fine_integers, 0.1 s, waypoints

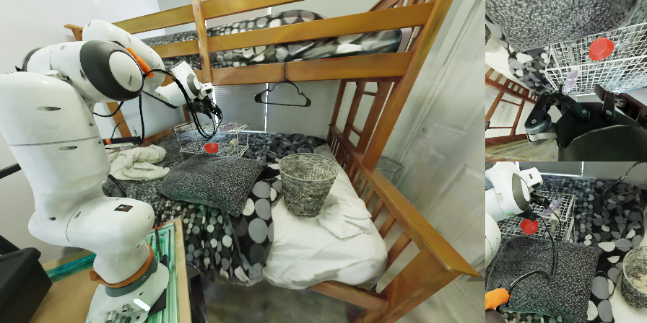R 448 590 429, 48 31 -82, -54 84 0, 79. Camera 235 -351 620, 33 81 -48, 91 -40 -5
44781,58991,42850,-7130,24530,2248,7874

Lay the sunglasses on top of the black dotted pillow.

48515,60836,44350,-6829,24672,2083,7818
